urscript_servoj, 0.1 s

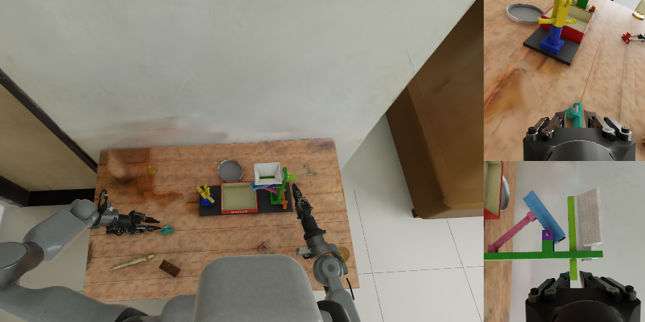R joints 80 -65 -142 123 -67 5 3, 454 -227 222, 97 25 -1, 1 2 100, 19. L joints 138 24 -59 -82 -70 -11 53, 375 301 57, 4 -75 -67, -90 -32 30, 30. Camera 48 -18 1272, 44 -2 -90, -4 -100 0
servoj([1.3988, -1.1417, -2.4822, 2.1546, -1.1763, 0.0937, 0.0607]) # right
rq_move(202) # right
servoj([2.4173, 0.4112, -1.0287, -1.4251, -1.2149, -0.1924, 0.9175]) # left
rq_move(168) # left

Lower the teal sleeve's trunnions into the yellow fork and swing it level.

rq_move(201) # right
servoj([2.4187, 0.4110, -1.0255, -1.4088, -1.2082, -0.2006, 0.9365]) # left
rq_move(171) # left
